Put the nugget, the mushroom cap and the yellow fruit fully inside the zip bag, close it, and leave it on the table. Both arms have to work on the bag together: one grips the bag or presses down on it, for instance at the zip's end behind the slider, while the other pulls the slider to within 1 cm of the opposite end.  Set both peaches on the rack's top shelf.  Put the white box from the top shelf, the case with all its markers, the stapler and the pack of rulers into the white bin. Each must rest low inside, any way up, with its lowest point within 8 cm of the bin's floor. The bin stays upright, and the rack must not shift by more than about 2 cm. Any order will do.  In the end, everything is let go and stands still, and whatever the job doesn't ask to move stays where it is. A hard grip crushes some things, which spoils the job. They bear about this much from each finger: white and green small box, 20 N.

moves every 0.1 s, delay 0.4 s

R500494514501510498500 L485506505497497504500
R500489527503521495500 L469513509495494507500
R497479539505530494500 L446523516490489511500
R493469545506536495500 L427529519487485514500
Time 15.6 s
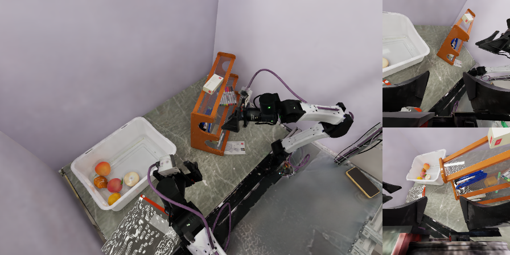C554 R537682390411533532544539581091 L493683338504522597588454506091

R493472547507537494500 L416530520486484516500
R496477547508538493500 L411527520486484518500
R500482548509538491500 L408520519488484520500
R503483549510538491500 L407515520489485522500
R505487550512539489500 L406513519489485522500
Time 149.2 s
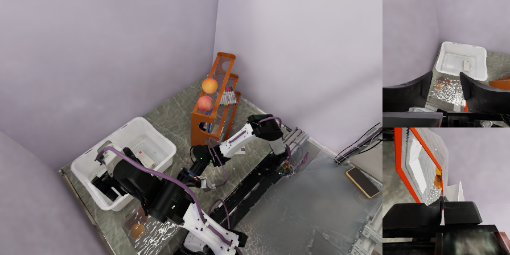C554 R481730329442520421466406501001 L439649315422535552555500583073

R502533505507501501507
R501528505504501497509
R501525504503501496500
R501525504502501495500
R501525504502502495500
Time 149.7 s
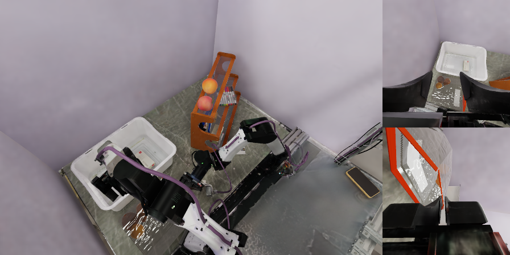C554 R483738330442522422484403484015 L439649315422535552555500583073

R501525504502502495500
R501526504502502494500
R502525504502501494500
R502517503502501496500
R501508502
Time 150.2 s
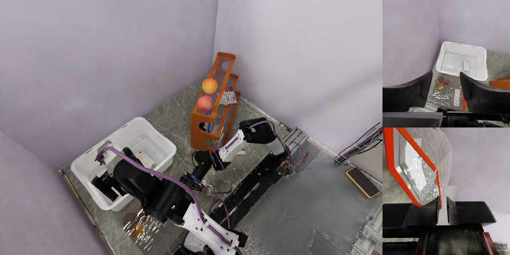C554 R483738330441521422486402484016 L439649315422535552555500583073

R501503501
hold
hold
hold
hold
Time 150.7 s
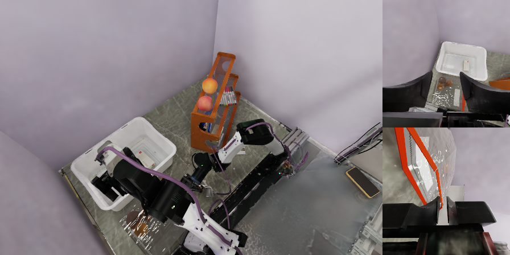C554 R483744330441525423482403482016 L439649315422535552555500583073

hold
hold
R500498499
R508496507500500502500 L506514502493509500500
R516495514501499504500 L512527504486517500500
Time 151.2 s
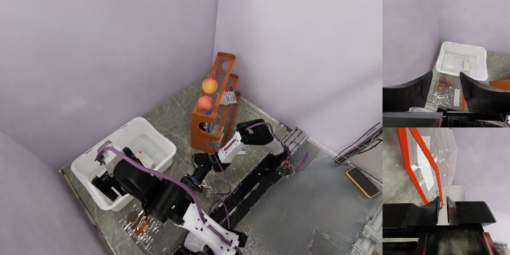C554 R483745331441526424481404482016 L439649315422535552555500583073

R517496523502501504500 L518544504479525499500
R512487528502502507500 L523557504475530497500
R494482532501506509500 L525563503474532497500
R483485532500508508500 L526564503475533497500
R472491532500511507506 L526564502475534497500
R464497533500513505506 L526562500476534497500
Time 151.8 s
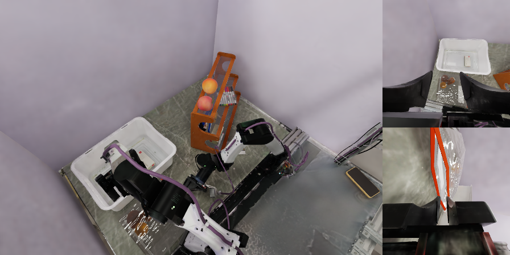C554 R490752336442532426475406479016 L443657315430543558567511573073

R457497533500515504513 L525562498477535497500
R454495531499515503509 L525563497477535496500
R460491525498512503511 L526563496478535495500
R467490520498510503505 L527561496479535495500
R479494514498507501500 L528562496480536494500
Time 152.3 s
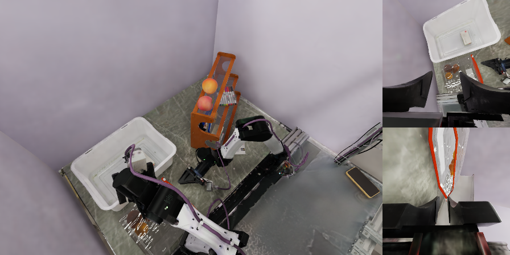C554 R483752347432531433476405479023 L450678315454564562589525539073

R487498510498504500500 L528563497480537493500
R491498507498503500500 L528563497480537492500
R492497506498502500500 L527563496480537492500
R492496506498502501500 L527562494480536492500
R491495506498502501500 L526561491480535492500
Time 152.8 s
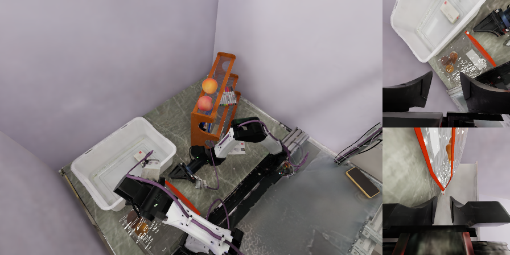C554 R474751352425529440478404481034 L457699313479581555596527497073

R492495505498502501500 L525559490480534492500
R495496504 L524558489481532492500
R498498501 L520555490486525494500
L515552492491517495500
L510545494495510496500
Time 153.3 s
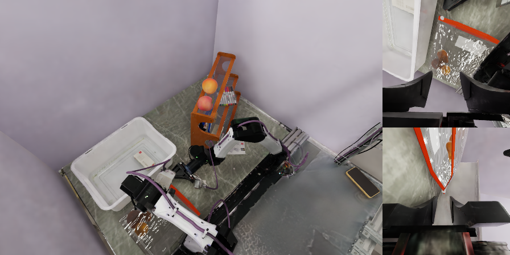C554 R472750353424529441478404482034 L464720313505592538587514453073

L507539497497505497500
L506534498498503497500
L508531497499502497500
L510528495498502495500
L512526493498502494500
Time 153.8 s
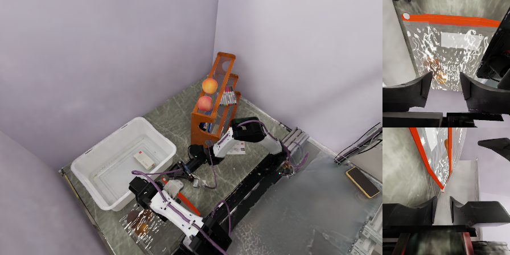C554 R472750354424528441477404484034 L468737311516596524576504435073

L512520493497502494500
L512515492498501495500
L513512493498501495500
L512512492498501495500
L512512492498501495500
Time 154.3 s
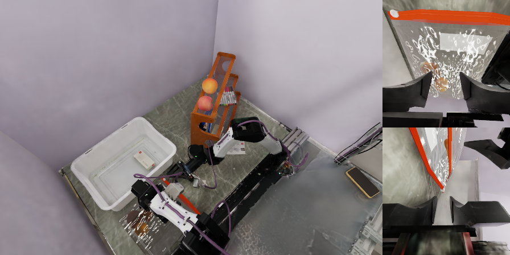C554 R472750354424528441477404484034 L468744311516596524575504434073

L512512492498501495500
L512512493498501495500
L513512493498502495500
R494504496500501500500 L512515493498501495500
R488510492500502500500 L511518494498501495500
R485511489 L511521493498501495500
R486511487 L512523492498501494500
R489506484 L512523492498501494500
R489501483 L513522493498502494500
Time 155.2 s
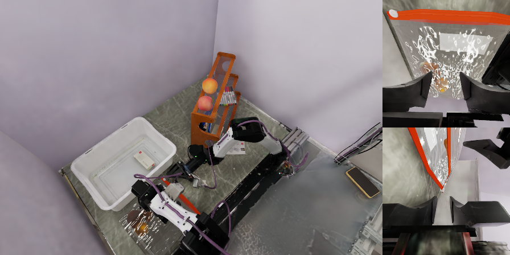C554 R470751354423528442478404484034 L468744311516596524575504434073

R493501488 L512522494498502495500
R498504493 L512521494498502495500
R502508496500500496482 L512521494498502495500
R503509496500500496482 L511521493498501495500
R503508496500499496486 L511521493498501494500
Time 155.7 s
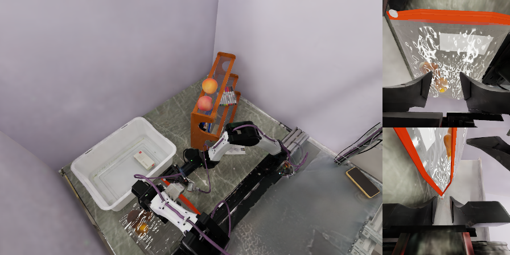C554 R464751350422526443480403484034 L468744311516596524575504434073

R502502495 L511521493498501494500
R502501495 L512521494498502494500
R502500495 L513522493497502494500
R501499496 L513522493497502494500
R501498498 L512522493497502494500
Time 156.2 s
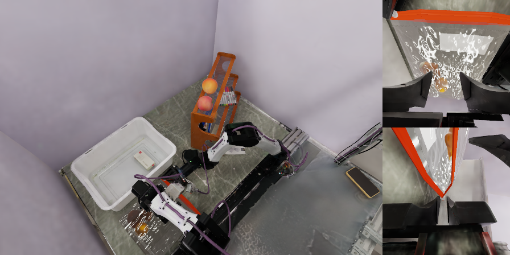C554 R464753350422528444478404483016 L468744311515596524575505434073

R500497500 L512522492497501494500
R499496500499500501484 L512522492497501494500
R499496500499500501484 L512522493498501494500
R499497500499500501490 L512522493497501494500
R500498499499500501492 L512522493498502494500
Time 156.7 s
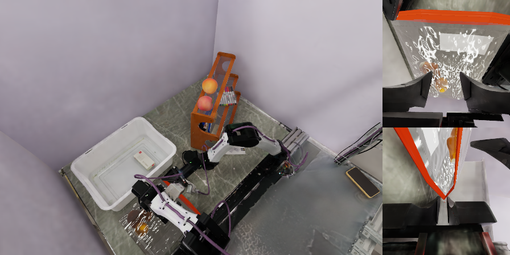C554 R465755349423529443476404483016 L468744311515596524575505434073

R500498499499500501492 L512521493498502494500
R500498499499500501492 L512521493498501494500
R500498499 L513522494498502494500
L513522493497502494500
L513522493497502494500
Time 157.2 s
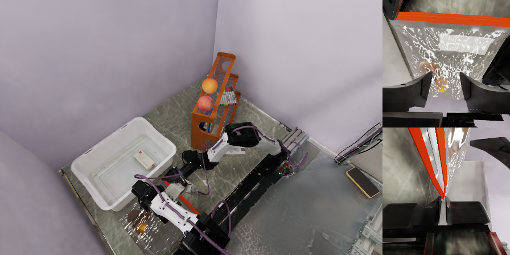C554 R464754349423529443476404483010 L468744311515596524575505434073

L512522493498502494500
L512522493498501494500
L512522493498501494500
L512521494498502494500
L512522494498502494500
L512522494498502494500
R508498492501500500492 L513522493497502494500
R517497485502501500492 L512521494498502494500
R526498477502501499492 L512521494498502494500
R533498468503500497492 L512522493498501494500
R537498460503498495492 L512522494498502494500
R539499456503496494492 L512522495498502495500
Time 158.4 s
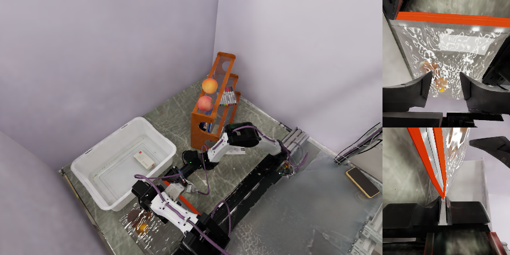C554 R465754349422528444477404485010 L468744311515596524575505434073

R540500455503496494493 L511521496499502495500
R539501460503497494493 L511521495499502495500
R538501463503497494493 L510521495498501494500
R537501466503498494493 L511522495498501494500
R537501468504499494493 L511522495498502494500
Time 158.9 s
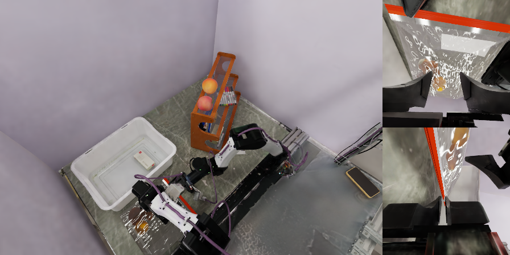C554 R476753339421530447475405483009 L468744311516596523575504434073

R537501469504499495493 L511521495499502495500
R536501470503500495494 L510520495499501495500
R536501473503500496494 L511520495499502495500
R535501475503501497494 L511521495499502495500
R535501476503501497494 L511521496498502494500
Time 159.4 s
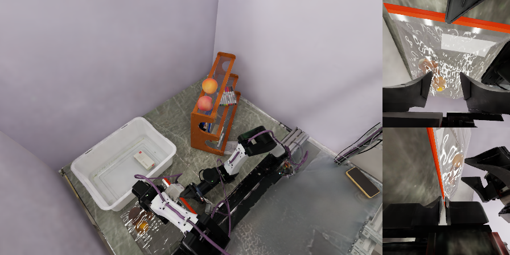C554 R489753325423534446472406481008 L468745311516596523575504434073

R530502482503501497494 L511522495498502494500
R526502488503502497494 L511521495498502494500
R522503493503502497494 L510520495499502495500
R521503495503502497494 L510520495499502496500
R520503494504502497494 L509520495498502496500
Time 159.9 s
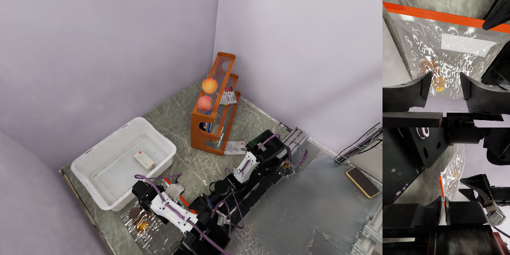C554 R501753312425535444472406480007 L468745311516596523576503435073

R520503494504502497494 L509521494498502496500
R515503499504502498494 L509521494498502495500
R510503504504502498494 L509521494498502496500
R506503508504502498494 L509521494498502496500
R506503508504502497494 L509521494498502496500
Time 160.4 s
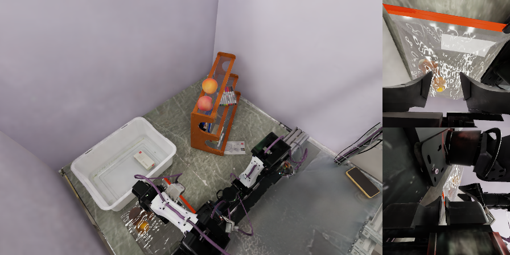C554 R507753305426535443472406480007 L468745311516596524576503435073

R506503507504502498494 L508521494498502496500
R506503507504502497494 L508521494497502496500
R506503507504502497494 L509521494498502496500
R506503507504502497494 L508521494498502496500
R505503506504502497514 L508521494498502496500
R503503504504502497505 L508521494498502496500
R501501502504501497513 L509521494498502496500
R498500501505501499505 L509521494498502496500
R506496513505501499506 L509521494498502496500
R515491523506501500500 L509521494498502496500
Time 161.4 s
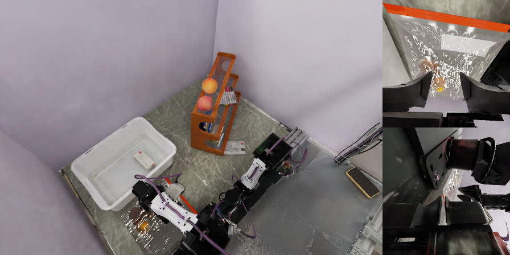C554 R509752304426535443470406481016 L469745311517596524576503435073

R523484533507500499500 L509512494497502495500
R525480538508500498500 L509503494496502493500
R517470539507500497500 L508493494496502493500
R512464541508500496500 L507483495496502493500
R508468544505503494500 L508470495497502494500
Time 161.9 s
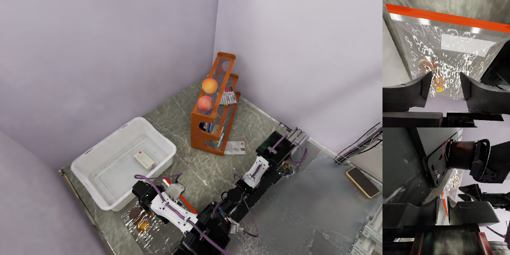C554 R514750307427536443469407481020 L469745311517596524576503435073

R509477545503506491500 L512462492496502494500
R516502548498510484512 L515461489496501493500
R522523551494514477512 L517463488495501493500
R528536558489518472520 L517471489496501493500
R532538562486521471512 L515478491497501494500
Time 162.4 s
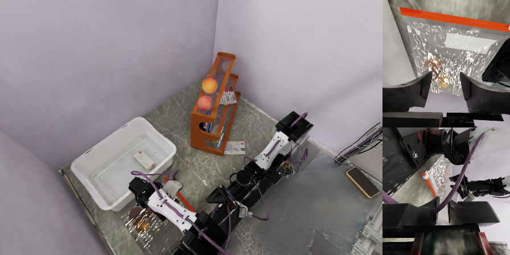C554 R518726319424530443472405488020 L465737313515596525575505434073

R534536564484523472519 L516489490497501493500
R536535563483524472512 L516496490497501493500
R537536561482524472519 L516499491497501493500
R539538560482524471512 L515500492497501494500
R541540558481524471519 L513500492497501494500
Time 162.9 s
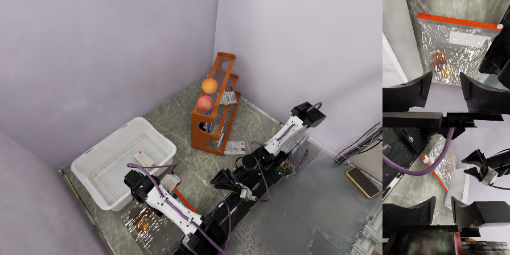C554 R527728337420536452452413514045 L464725314514596525575506434073

R543541556481523470511 L513500493498501494500
R545541552481522469518 L512500494498501495500
R546540549480521468511 L509500496499500496500
R547540545480521469515 L506500498
R549540542479521469508 L503500500
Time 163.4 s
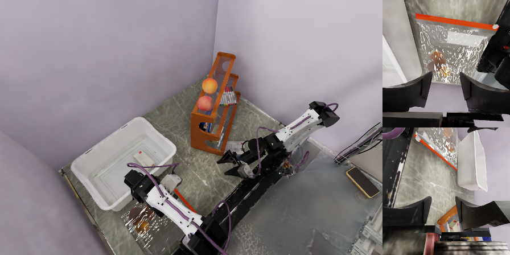C554 R538731359416541465446435553074 L466725312517596523575503434073

R548538539479521471505 L502500501
R547536538479522473500
R545534537480523476500
R543532536480524478500
R540528533482522482500
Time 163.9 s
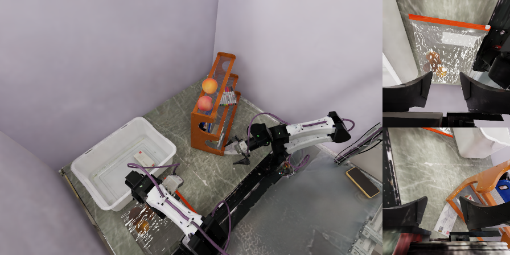C554 R549736379416551480459464584090 L468725311520596521575499433073

R537526530483521484500
R531523521486515487500
R525518513489510489500
R516512503493503493500
R511507498496498495500
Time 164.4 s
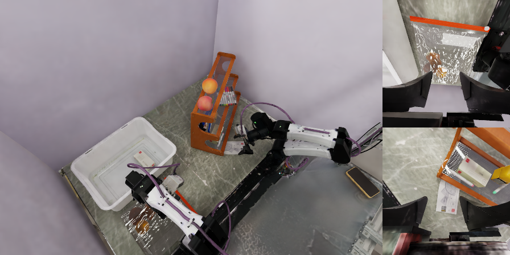C554 R562745398423564500492490599090 L469725311520595522575499433073

R508505495498496496500
R508505494498495495500
R508505494498496495500
R508505494498496495500
R507504495498496496500
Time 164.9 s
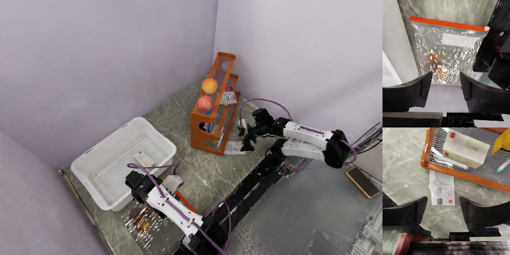C554 R566748403427568504504498600090 L469725311520595522575499433073

R505502497499497497500
R502500499
hold
hold
hold
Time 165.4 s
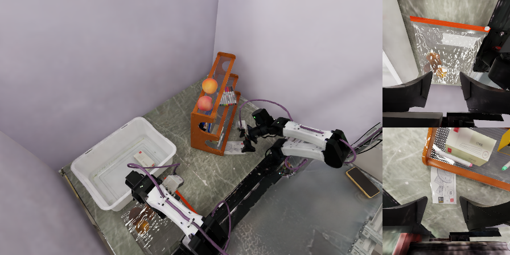C554 R568750402429571501501500600090 L468725311520595522575500433073

hold
hold
R496506503501500501500
R494511505502499503500
R494516505502499502500
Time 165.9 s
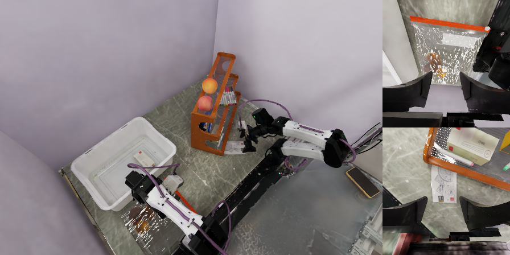C554 R568750402429571500500499600090 L468725311520595522575500433073

R497521502
R500523500
R500521500
R501520499
R502521498500499500500
R503517498
R502513498
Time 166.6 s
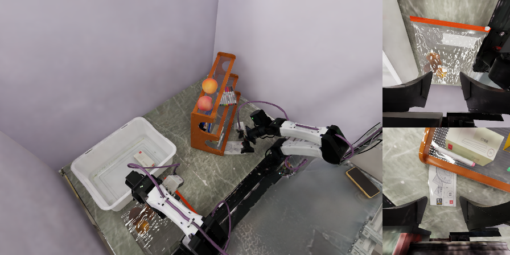C554 R567754403429571500499499600090 L468725311520595522575500433073

R502508499
R502507498
R503507498
R503507497
R503506497
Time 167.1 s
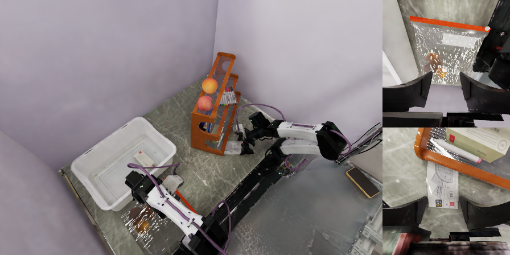C554 R567758402430571498498500600090 L468725311520595522575500433073

R503505498
R504506498
R504505498
R504504499
R504504499
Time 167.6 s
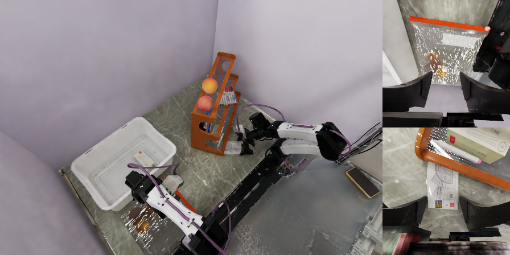C554 R567759402428569499497499600090 L468725311520595522575500433073

R504504499499501497478
R504504499499501498478
R504504500500501497483
R504503501500501497486
R504503500500501497486
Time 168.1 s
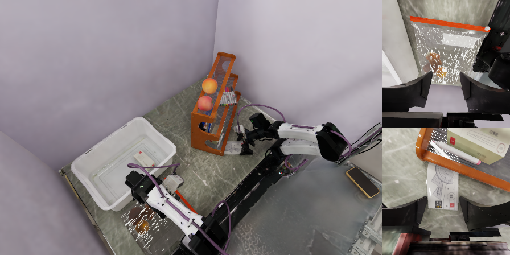C554 R566759402427569498497499600086 L468725311520595522575500433073

R504503500500501498486
R504503500
R503503500
R510502499500496498490
R517501498500491498490
R522499500501488498490
R523497501502485498490
R522496498502481498490
R520496497501478499490
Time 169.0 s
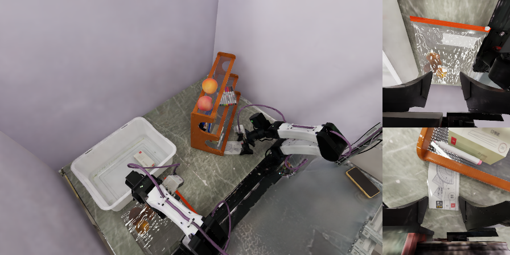C554 R568759403427568498497499600083 L468725311520595522575500433073

R518495495502475500490
R516495495502474502490
R513495491502474502490
R510495490502475502490
R507494488501475502490
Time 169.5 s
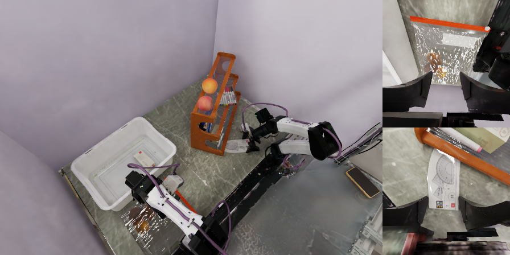C554 R576759405431571489483499599083 L468725311520595522575500433073

R506495486500476501490
R503495484500478501490
R500494482499479501490
R496492477498480500490
R492490474496480499490
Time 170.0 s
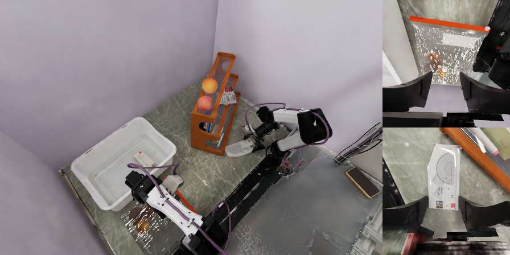C554 R580759403436571470457499590083 L468725311520595522575500433073

R488480470495487498490
R485469468494495499490
R481459471496501501490
R477452476498504503490
R476456482498503505490
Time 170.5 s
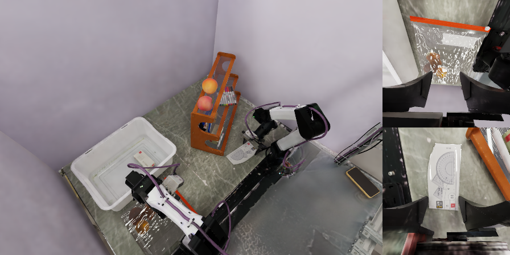C554 R581758396448573455435502576083 L468725311520595522575500433073

R477461486497502506490
R482472491496503506490
R485478495496503506490
R486481498496503506490
R486482499497502507490
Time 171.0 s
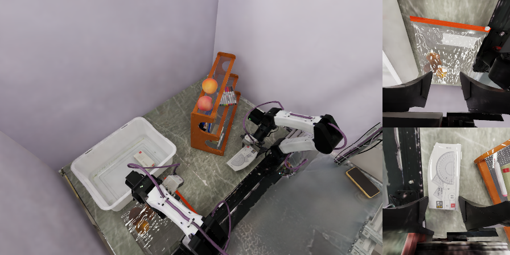C554 R577748387452575455431499573083 L468725311520595522575500433073

R485482499497501507490
R485482500498501508490
R485484500498500508490
R489488497497500507490
R492492495497499505490
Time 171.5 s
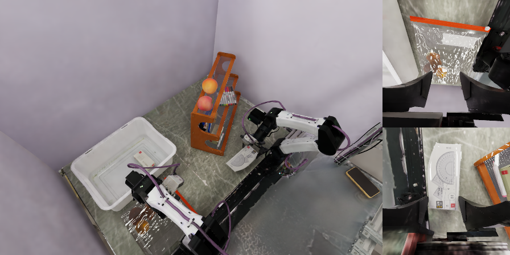C554 R576746386452575455433502574083 L468725311520595522575500433073

R495495496498499504490
R496497498
R498499500
hold
hold
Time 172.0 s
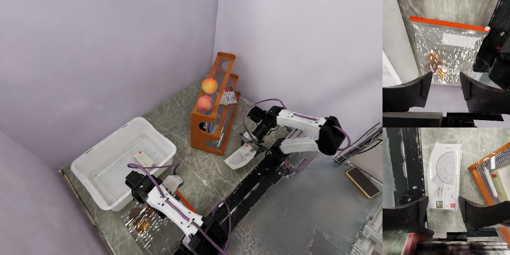C554 R574743386449572454433500574083 L468725311520595522575500433073

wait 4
R493491498499503493490
R485481496497505486490
R468464490497506481490
R457456488498508477490
R450457483500511477490
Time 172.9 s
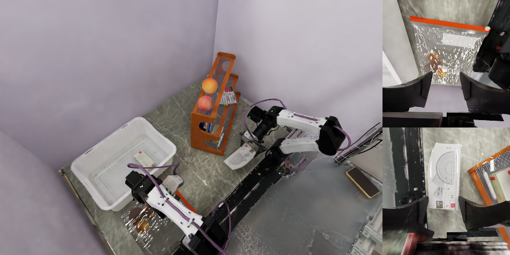C554 R573742385448571453433500574083 L468725311520595522575500433073

R447459480503514479490
R446465480505518483490
R444466481506521486490
R439473485506525491490
R436477487507528494490
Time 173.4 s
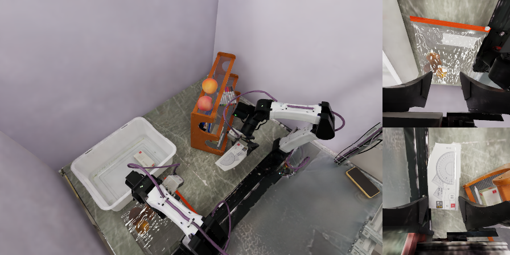C554 R555725376463577448432515572083 L468725311520595522575500433073

R431481491506531500490
R423481494505533506490
R417481500503536512490
R412480505502537516490
R409479509500538519490
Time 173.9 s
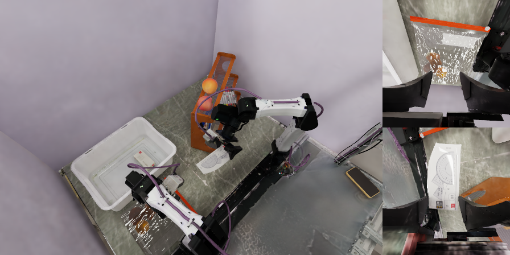C554 R532712365463583458448519583083 L468725311520595522575500433073

R406477512498539522490
R403479516496539524490
R402480518494539526490
R401487520493537525490
R401492521493536524490
